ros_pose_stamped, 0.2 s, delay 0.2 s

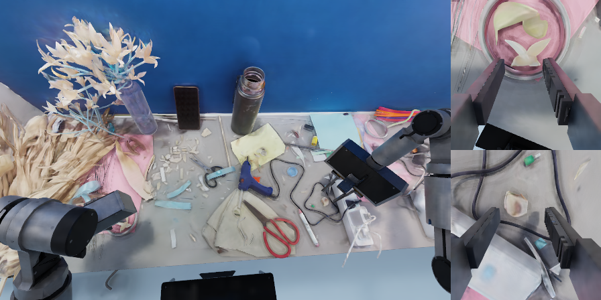R 422 -348 47, -19 12 -97, 83 55 -9, 37. L 372 274 60, 7 4 -100, 47 -88 -1, 30. Camera 306 22 622, 43 -8 -90, -7 -100 6
right_pose: {position: {x: 0.4220, y: -0.3476, z: 0.0470}, orientation: {x: -0.474, y: -0.873, z: -0.008, w: 0.114}}
right_gripper: {position: 0.0368}
left_pose: {position: {x: 0.3717, y: 0.2742, z: 0.0596}, orientation: {x: -0.969, y: -0.242, z: -0.040, w: 0.013}}
left_gripper: {position: 0.0301}

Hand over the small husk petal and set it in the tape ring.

right_pose: {position: {x: 0.4128, y: -0.3474, z: 0.0375}, orientation: {x: -0.371, y: -0.920, z: -0.025, w: 0.124}}
right_gripper: {position: 0.0370}
left_pose: {position: {x: 0.3717, y: 0.2744, z: 0.0596}, orientation: {x: -0.969, y: -0.242, z: -0.040, w: 0.013}}
left_gripper: {position: 0.0294}
